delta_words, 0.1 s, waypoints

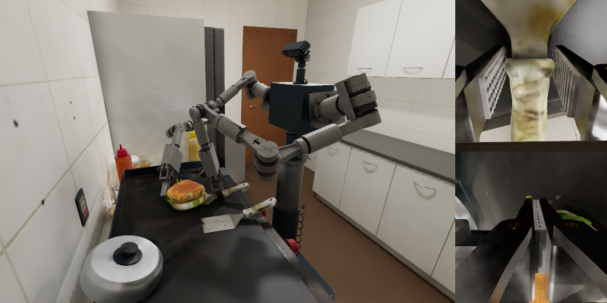R -246 448 758, -7 61 -79, 24 77 58, 0. L -25 450 750, 27 96 -1, 4 -1 100, 34. Camera 657, 0 34 94, 100 0 0

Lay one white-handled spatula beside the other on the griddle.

R right 0 tipright 1 L left 9 tipaway 0 close 34
